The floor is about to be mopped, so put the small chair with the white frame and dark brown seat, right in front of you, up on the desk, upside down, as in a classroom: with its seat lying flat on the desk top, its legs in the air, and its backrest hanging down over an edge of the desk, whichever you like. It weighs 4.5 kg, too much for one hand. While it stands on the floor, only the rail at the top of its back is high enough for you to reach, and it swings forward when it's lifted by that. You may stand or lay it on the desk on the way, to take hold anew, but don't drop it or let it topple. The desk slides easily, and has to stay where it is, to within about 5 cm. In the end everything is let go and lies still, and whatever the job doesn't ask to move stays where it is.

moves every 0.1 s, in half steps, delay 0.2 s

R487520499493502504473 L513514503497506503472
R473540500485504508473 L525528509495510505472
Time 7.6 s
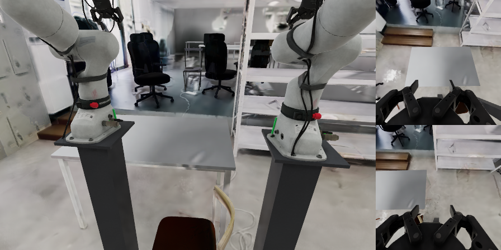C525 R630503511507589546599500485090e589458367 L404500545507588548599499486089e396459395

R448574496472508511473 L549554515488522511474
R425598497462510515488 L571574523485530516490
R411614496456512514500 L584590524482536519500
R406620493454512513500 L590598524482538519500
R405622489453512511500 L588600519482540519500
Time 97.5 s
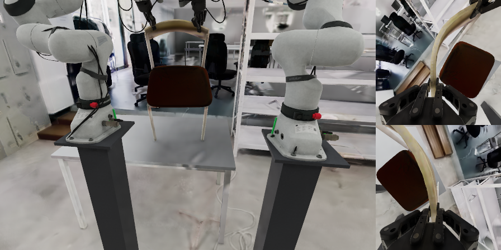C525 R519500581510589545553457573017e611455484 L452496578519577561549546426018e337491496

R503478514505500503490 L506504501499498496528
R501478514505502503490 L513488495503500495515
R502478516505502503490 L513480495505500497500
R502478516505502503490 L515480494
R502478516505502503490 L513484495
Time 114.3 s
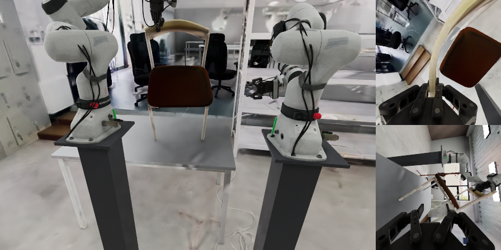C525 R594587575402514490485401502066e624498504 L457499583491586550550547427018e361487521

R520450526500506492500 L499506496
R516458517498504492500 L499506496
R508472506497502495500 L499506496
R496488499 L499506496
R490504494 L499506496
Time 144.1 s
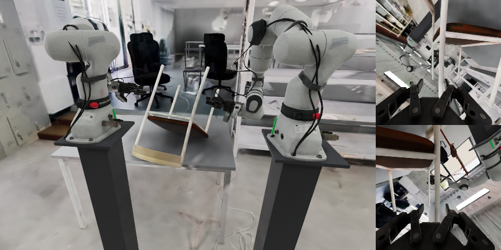C525 R529600566405481526492437423066e597501507 L427595604597506476514566574066e374514532

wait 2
R486496501 L515506505
R474494504 L530510507
R452488507 L552518511
R441486512 L566524511
R447492512 L558522509
R446496517499502494500 L555518506
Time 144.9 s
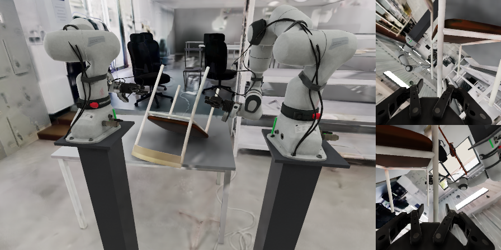C525 R525597566406478525494437422066e596501507 L432596606597505477514565575066e375515532

R451496520496504493500 L544514502
R454496521496506493500 L537512502
R463498519496506493500 L527508500
R467498518498506492500 L524506498
R469496517498506492500 L522506497
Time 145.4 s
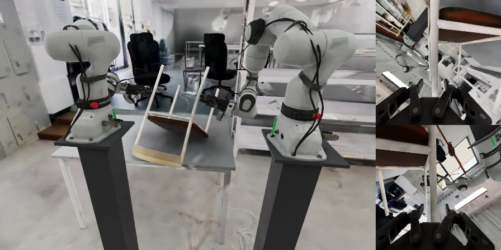C525 R518596567405478524495437422066e594501507 L441598606597505477514565575066e378516533

R472496519498506492500 L523504495
R471496517496504493500 L521504493
R471496517496504493500 L523502493
R471496517496504493500 L521502493
R473498517498506492500 L519500494
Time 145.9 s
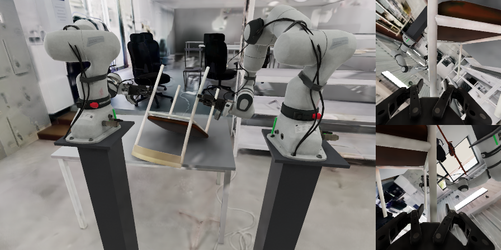C525 R514596568405478523496437422066e592501507 L444599606597504477515566574066e379516534

R476498514498506492500 L515500494
R480498513498506492500 L509498494
R484500512498506492500 L507498494
R486500511498506492500 L503496495
R488500511498506492500 L503496495
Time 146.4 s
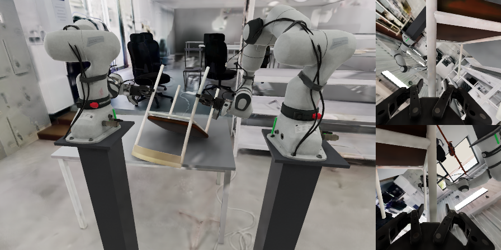C525 R512595569405478523496437422066e591501507 L446599606597504477515566574066e380516534

R487498507499504494500 L503496497
R492496502 L503496497
R497496497 L503498495
R505498495 L501500496
R509500494 L499502496
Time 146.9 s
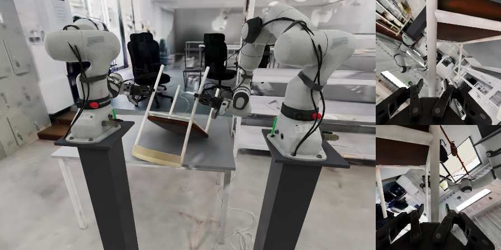C525 R510595571405480525492437422066e589500506 L447599606597505477514566574066e380515534

R509502496 L495504497
R508500498 L496504499
hold
hold
hold
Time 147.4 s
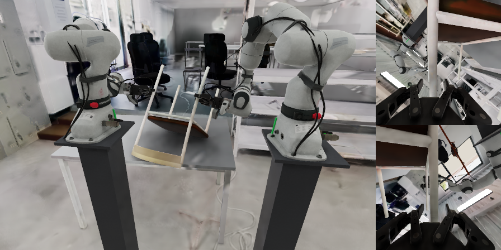C525 R511596570405482526491437423066e589499506 L446599605597506476514566574066e380514534

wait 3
R500498500500500502464 L500500502500500500464
R500498500500500502464 L500500502500500500464
R500500500500500502464 L500500502500500500466
R500500500500500500480 L500500502500500500482
R500502500500500500495
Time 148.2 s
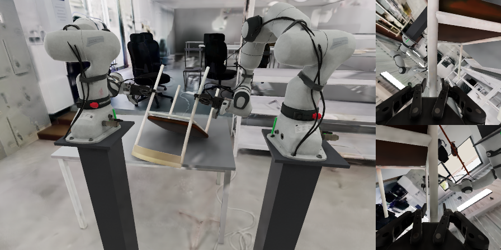C525 R511595570405481526492437423035e589499506 L447599605597506476514566574033e380514534

hold
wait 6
R500502500500500500492 L500500502500500500492
R500502500500500500492 L500500500500500500492
R500502500500500500492 L500500500500500500492
hold
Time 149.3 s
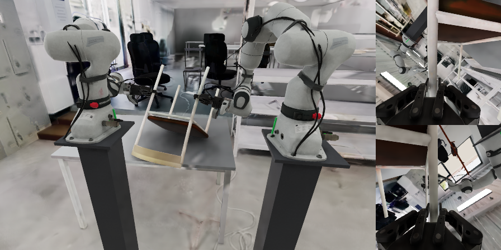C525 R511595570405481526492437423023e589499506 L447599605597506477514566574024e380514534

hold
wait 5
R500502500500500500478 L500500500500500498476
R500502500500500500478 L500500500500500498476
R500502500500500500479 L500500500500500498476
hold
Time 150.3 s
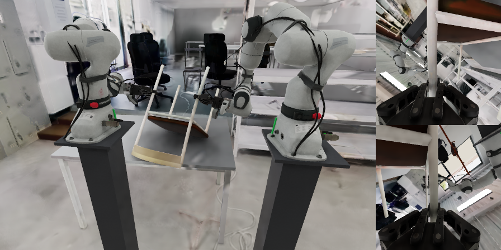C525 R511595570405481526491437423021e589499506 L447599605597506477514566574024e380514534

hold
hold
hold
hold
hold
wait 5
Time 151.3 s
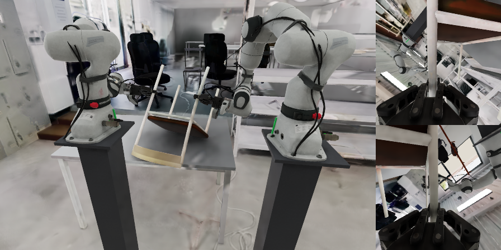C525 R511595570405481526491437423021e589499506 L447599605597506476514566574024e380514534

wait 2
R504502499500498500490 L501500496500498502490
R508502500500496500490 L502500491500496502490
R516502500500490500490 L506500480500492502490
R525502500500486500490 L510500471500486502490
R537502502500480500490 L516500455500482502490
R548502505500476502490 L520502444501478506490
R560502509500474502490 L525504429502476508490
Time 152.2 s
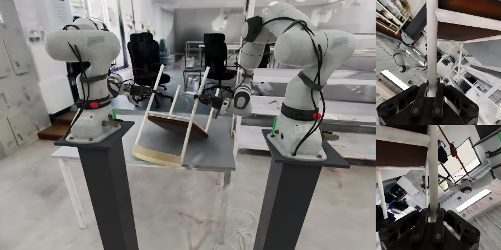C525 R511595569404481522494437422021e590500506 L447598604598502481513565575024e378511533

R566502511500474502490 L529506419503476512490
R566504509500476502490 L529506411503476512490
R563504508502476501490 L528508407503478514490
R558506503502480501490 L525510404503480514490
R551508498504482501490 L523514402506482515490
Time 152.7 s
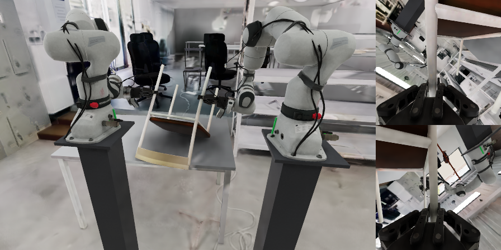C525 R519596568402481508506438421021e592504507 L451598597600500496503564577024e374500531

R542512488506484501490 L518518399506486515490
R537514481506486501490 L513522396508490515490
R526518471510490498490 L506530392508492515490
R520518463512492497490 L504530392509494512490
R500500500500500500490 L500500500500500500490
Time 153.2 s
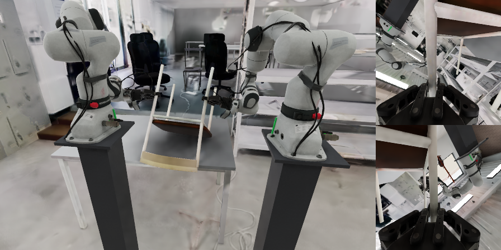C525 R524597564402479499513441420021e594507508 L454599584600501506495561579024e371493528

R500500500 L500500500500500500490
R499498504 L501492514
R501498506 L504486528
R503498503 L506484527
R503498503 L507484529e513494505
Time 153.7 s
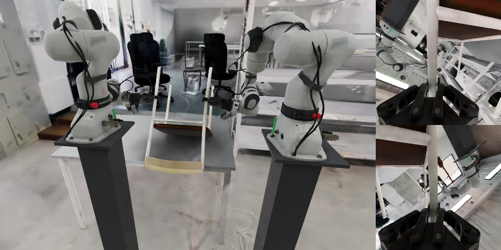C525 R524598563402479498514442420021e594508508 L453601581600499507495561579024e368494527

R503498503 L507484529e513494503
R503498503 L507484529
R502498501500500500490 L505484523
R503500497 L505486519
R502502489502500500490 L505488511502500500490
R502504483 L505490503504500499490
R500506473506500499490 L504494493506500499490
R500508465508498498490 L502496483508498498490
R498512455510498498490 L502498473510498500490
R498514449510498498490 L502500465510496500490
R495514444512496497490 L501502461510496500490
R495514442512496497490 L499502461510496500490
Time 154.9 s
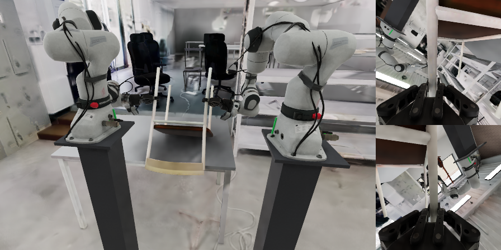C525 R524599561402478498514444419021e594508508 L453602577600497507496559581024e368495527

R492514440511494495490 L499504461510496500490
R490514441511494495490 L497504462508496500490
R488514439511492495490 L497504462508496500490
R488512437513492495490 L497506462508496500490
R486512438513492495490 L495506462509496502490e476500487
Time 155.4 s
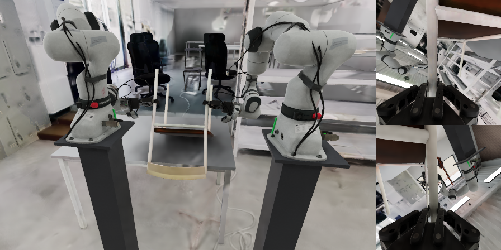C525 R525601555402478498513448416021e594508508 L453605569599494509496555584024e365496526

R486512438511492495490 L495506462509498502490e476500485
R483512436511492495490 L495508462509498502490
R484512438511492495490 L495508462509498502490
R484510438511490495490 L495508462508498500490
R484510438512490497490 L495508462508498500490
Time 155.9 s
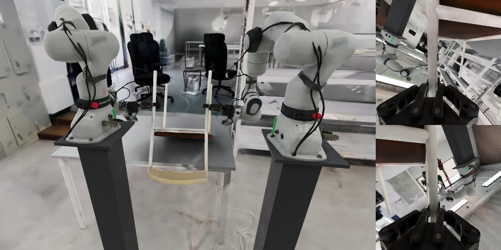C525 R525604548402480497513452413022e593508508 L453607561599492510495550586024e362499525

R484510440512490497490 L496508464508498500490
R484510440512492497490 L496508464509498502490
R484508440512492497490 L496508464509498502490
R482508440512492497490 L496508464509498502490
R482508440512492499490 L496508466509498502490
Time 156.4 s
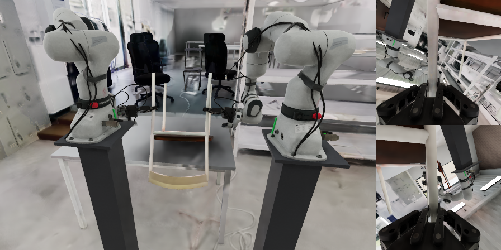C525 R524608541402482494513457411022e592509508 L453610554599490511495546589024e359502524

R483508442512492499490 L495508468509498502490
R483508442512492499490 L495508468511498502490
R481506443512492499490 L495506470510498500490
R481506445512492499490 L495506470510498500490
R481506445512492499490 L494506473510498500490
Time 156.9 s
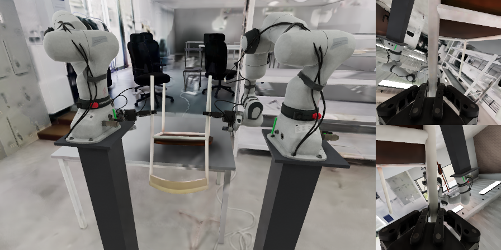C525 R524612535402483493513462408022e590510507 L452614546599489511494540591024e357506523

R481506445511492502490 L494506473510498500490
R482504447511492502490 L494504475510498500490e478512483
R482504447511492502490 L494504475510498500490e476512483
R482502447511492502490 L495502477510498498490
R482504447513492501490 L495504477510498498490
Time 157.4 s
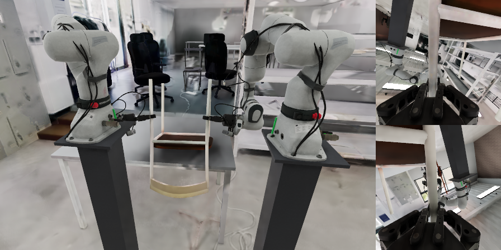C525 R523616528402485492513467406022e589512507 L452618540599488511494535594024e355511521

R482504447513492501490 L495504477510500498490
R482504447513492501490 L495504477510500498490
R482502449513494501490 L495502477510500498490
R482502449511494502490 L495502477512500497490
R482502451511494502490 L495502479511500495490
